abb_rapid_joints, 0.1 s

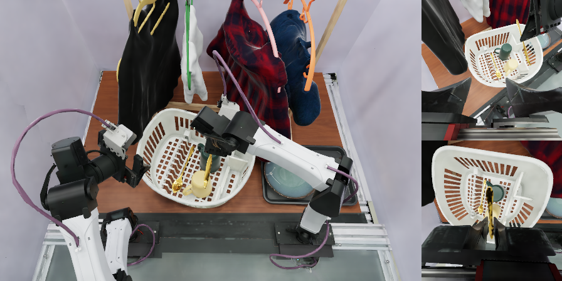R joints 61 99 104 -70 23 65, 222 20 243, 53 14 -84, -9 -97 -22, 14. L joints 18 37 66 -70 44 31, 156 240 305, 72 -51 -47, -57 -82 0, 86. Camera -151 30 965, 48 0 -88, 1 -100 1
T_ROB_R: MoveAbsJ [61.2,99.4,103.8,-69.9,23.2,64.6], vmax, fine, tool0;
T_ROB_R: g_MoveTo 14.3;
T_ROB_L: MoveAbsJ [17.7,36.6,66.4,-70.3,44.5,31.0], vmax, fine, tool0;
T_ROB_L: g_MoveTo 86.5;

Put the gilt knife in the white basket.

T_ROB_R: MoveAbsJ [61.8,104.1,108.1,-67.4,25.1,69.8], vmax, fine, tool0;
T_ROB_R: g_MoveTo 0.0;
T_ROB_L: g_MoveTo 87.2;
